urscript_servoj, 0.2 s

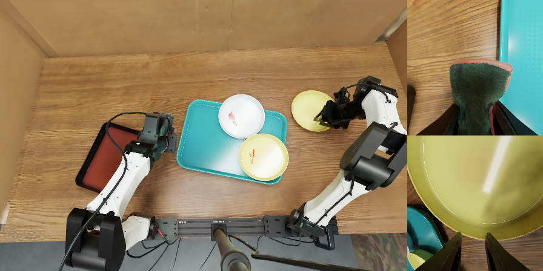R joints -29 121 93 -65 -21 0, 373 -388 62, 15 33 -93, -45 -82 -36, 22. L joints -12 80 44 -26 -2 -3, 315 186 86, 47 -8 -88, -17 -99 0, 31. Camera 35 26 891, 33 3 -94, -2 -100 -4
servoj([-0.5040, 2.1146, 1.6220, -1.1346, -0.3735, -0.0003]) # right
rq_move(195) # right
servoj([-0.2109, 1.3877, 0.7619, -0.4507, -0.0329, -0.0584]) # left
rq_move(171) # left

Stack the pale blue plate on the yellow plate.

servoj([-0.4218, 2.0149, 1.5533, -1.0988, -0.3772, 0.0505]) # right
rq_move(193) # right
rq_move(179) # left
